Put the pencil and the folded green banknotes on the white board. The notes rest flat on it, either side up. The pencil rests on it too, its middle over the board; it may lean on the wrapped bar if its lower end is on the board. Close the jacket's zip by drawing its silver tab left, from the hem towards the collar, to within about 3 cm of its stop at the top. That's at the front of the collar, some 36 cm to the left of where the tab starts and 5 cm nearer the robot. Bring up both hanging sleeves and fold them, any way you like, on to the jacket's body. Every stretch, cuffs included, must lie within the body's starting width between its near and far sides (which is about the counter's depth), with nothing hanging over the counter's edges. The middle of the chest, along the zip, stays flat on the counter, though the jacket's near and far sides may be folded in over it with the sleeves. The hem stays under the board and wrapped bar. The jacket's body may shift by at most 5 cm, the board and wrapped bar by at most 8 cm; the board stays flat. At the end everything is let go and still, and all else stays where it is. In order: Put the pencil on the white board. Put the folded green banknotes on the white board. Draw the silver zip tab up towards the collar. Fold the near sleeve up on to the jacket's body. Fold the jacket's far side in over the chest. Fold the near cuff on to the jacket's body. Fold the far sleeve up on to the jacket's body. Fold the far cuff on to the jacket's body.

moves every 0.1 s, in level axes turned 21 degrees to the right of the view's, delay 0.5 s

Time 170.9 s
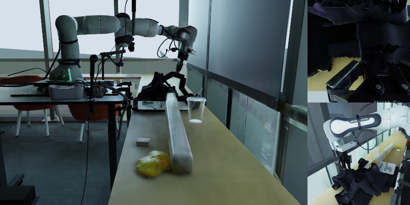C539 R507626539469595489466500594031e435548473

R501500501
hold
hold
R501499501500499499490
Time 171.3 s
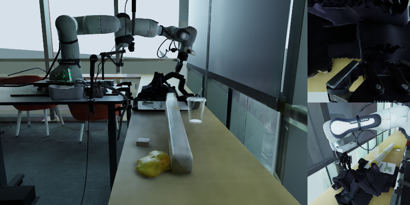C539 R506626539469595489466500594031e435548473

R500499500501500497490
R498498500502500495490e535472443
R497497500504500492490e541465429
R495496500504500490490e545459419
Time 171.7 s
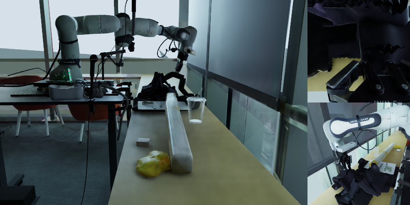C539 R506626539470595489466500594031e435548473

R491495498504500492490e538463427
R486493497502500494490e528470443
R485492497501500497490
R488492499
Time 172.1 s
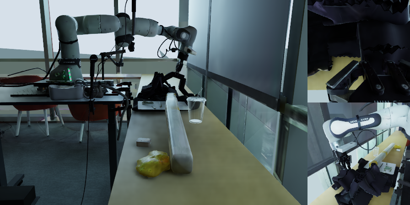C539 R507626539471595489465500594031e436547471

R493493501
R496493502499500497490
R498492503
R500493502
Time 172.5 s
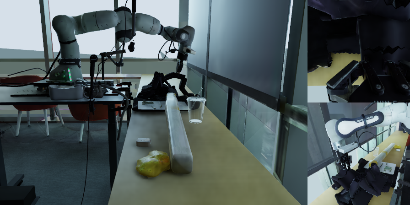C539 R508627539476597493465499594030e444541457

R500494502
R500497502
hold
hold
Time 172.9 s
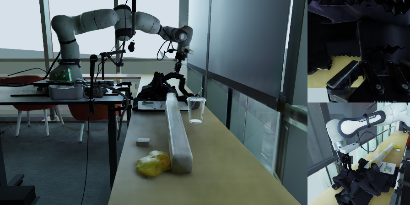C539 R505627539478597492465500594031e446539453

hold
hold
hold
hold
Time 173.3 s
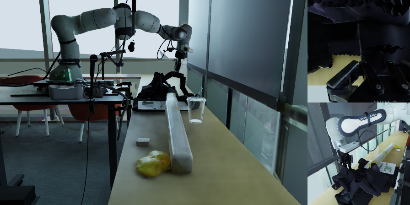C539 R506625539479597492465500594030e446538452

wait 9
R499498501503501495490
R498495501504500491490
R495492499506500487490
R490487497507500485490
R486483496507500484490
R483481495507500484490
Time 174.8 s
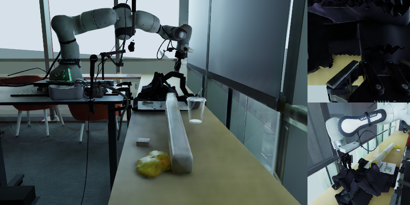C539 R506625539480598492465501594031e447537451

R482481494507500484490
R481481494507499484490
R482484494505499489490e496465472
R483487495503499493490e495472481
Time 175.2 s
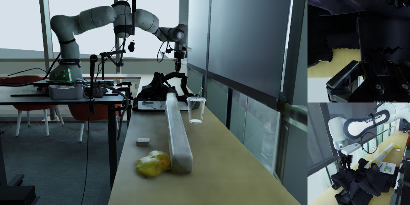C539 R508625540492600497465501594031e449534444

R486490496501499496490
R490492497
R492493498
R492494498
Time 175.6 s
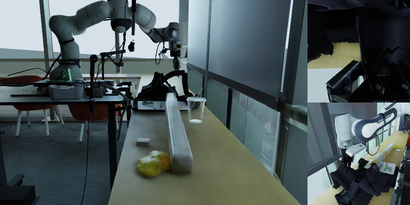C539 R507622539510599504466500594030e450527434

R493494498
R494495499
R497497499
hold
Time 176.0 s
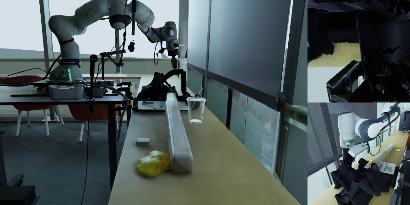C539 R505621539512599504466500594030e449523431

hold
hold
hold
R498500499498499508490
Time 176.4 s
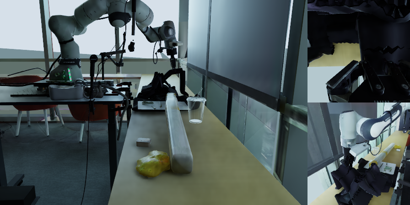C539 R504619538513599505466500594030e449521430

R495499498495499515490
R494498498493499520490
R496498499491499523490
R498504499491499523490
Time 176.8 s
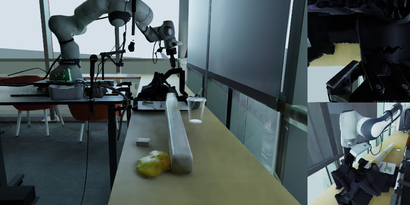C539 R504619538514599505466500594030e448521430

R498511499492500524490
R499519499493500523490
R500524500494500522490
R502528500495500516490
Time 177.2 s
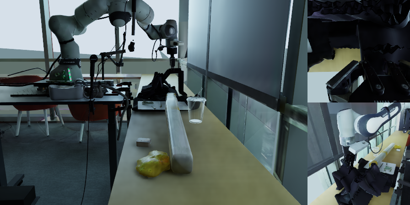C539 R501617537500600500466500594030e448522434

R503529500497500512490
R502528500498500509490
R502526500499500507490
R500521500499501506490
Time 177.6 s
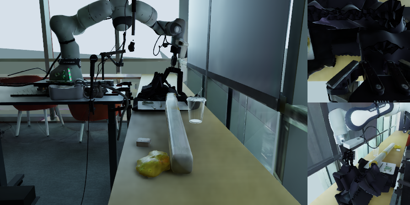C539 R501617537482598492465501594030e448527443

R500520500500501505490
R499521500500501505490
R499522500500501504490
R500523500500501504490e496515512
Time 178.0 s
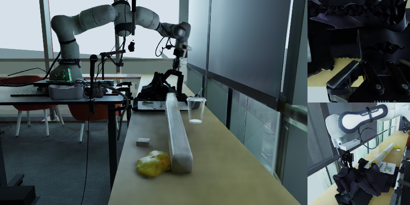C539 R503621538478597490465501594031e447533450

R501524501500501503490e496515512
R502524501500501502490
R501519501
R499516500500501503490
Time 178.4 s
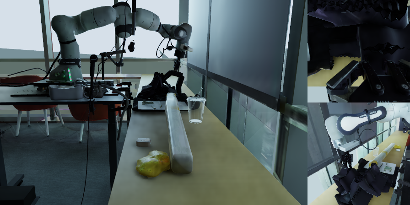C539 R504623538477597491465501594031e446535453

R497514499500501504490
R496514499500501504490
R496514499500501504490
R496515499500501504490
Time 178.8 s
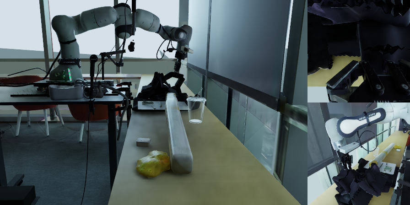C539 R505626539478597491465501594031e445536454

R496514499500501504490
R496511499500501503490
R496506499
R496502499
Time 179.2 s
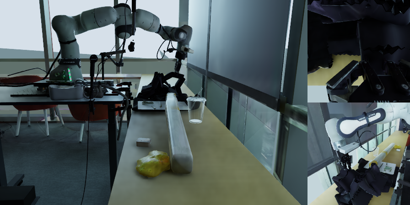C539 R506626539479597491465501594031e445537455

R496499499
R497498499
R497497499
R498498500
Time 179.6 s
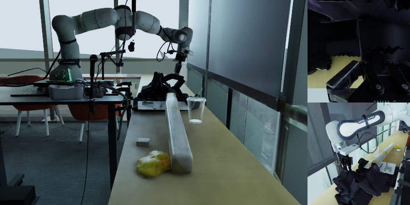C539 R506630539477597491465500594031e445539456

R498499500
hold
hold
hold
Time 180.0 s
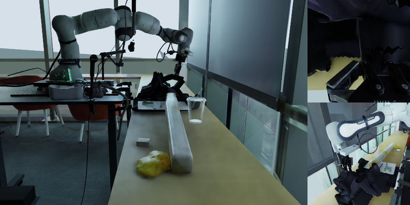C539 R505630539476597491465500594030e445539456

R499500500500500500540
R499499500500500500540
R499497500500500500540
R500495499500499500540
R503486498500499498537
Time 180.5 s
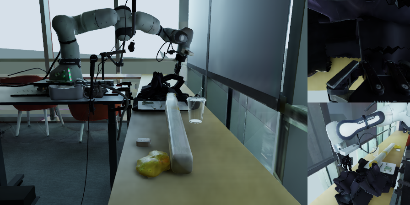C539 R505630539476597491465500594030e445539456

R505479496501499497528
R507468494501498495519
R509460492500498493509
R508449490500498490500
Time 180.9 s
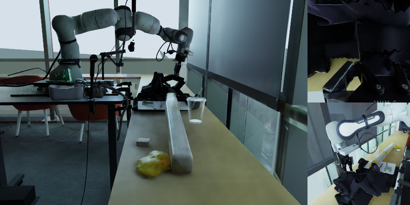C539 R504629539475596492466499594052e445539456

R505442489501498488500
R502437487501497486500
R501436484501497484500e493432460
R502456483500497487500e493445469
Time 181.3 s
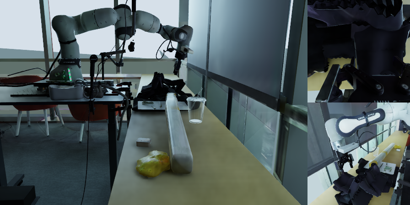C539 R504624541475597494467497594085e445537454

R502477482498498490500
R504494483497498493500
R506504486497499495500
R507505489498499495500
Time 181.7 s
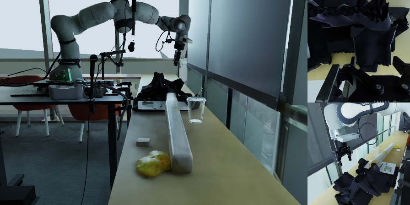C539 R504607543481598498467495594085e446526448

R509503490499499496500
R507499492499499496500
R505496494499499497500
R502495497
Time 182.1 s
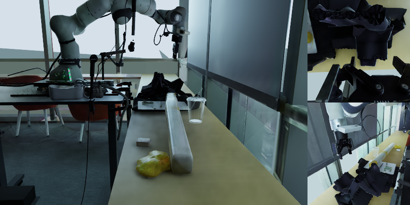C539 R502597541488599499466497594085e445516442

R500497499
hold
R500501501
R500502502
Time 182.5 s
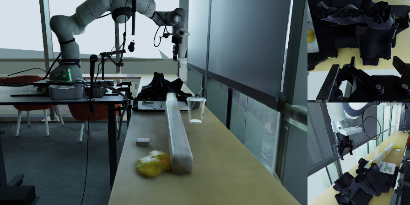C539 R504599538491600498467499594085e445515441

R501502502
R500501502
R500501502
R500501502
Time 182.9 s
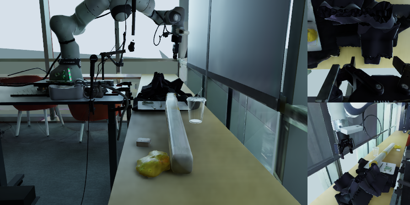C539 R504598538492600497466501594085e444513441

R500501502
R500501502
R500501502
R501501502
R501501502
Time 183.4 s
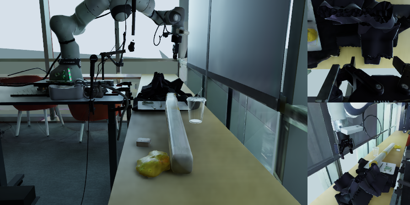C539 R504598538492600497465501594085e444513441

R501501502
R501501502
hold
hold
R500499502
R500499502
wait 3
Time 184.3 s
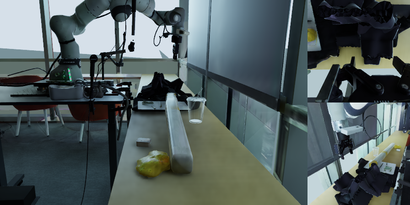C539 R504599538492600497465500594085e444514441

hold
hold
hold
Re493488506
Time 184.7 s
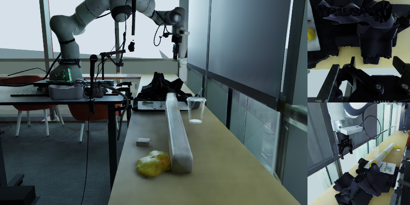C539 R504598539492600498466499594085e444514441

Re486477513
R501499498e479467521
R503494496498500497500e472461526
R503490494498500497500e468459528
R502491494498500497500e466463529
R501496493e467469530
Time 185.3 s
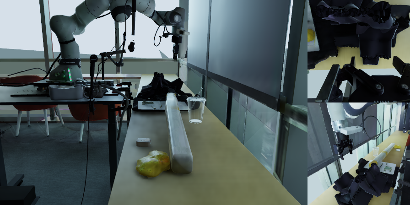C539 R504599539490600498465498594085e444513442

R499504494e468477530
R497509496e469484532
R497510499
R497506502
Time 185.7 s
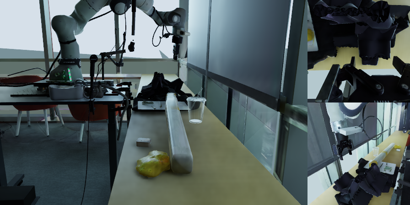C539 R504598540491600497465499594085e436504451

R498502504
R499499504
R500497503
R500497503
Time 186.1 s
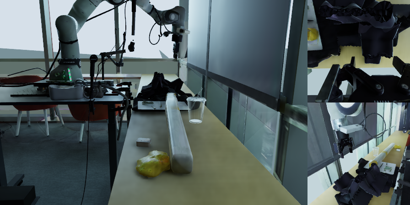C539 R505597537492600496466501594085e428498458

R499498503
R499499503
hold
hold
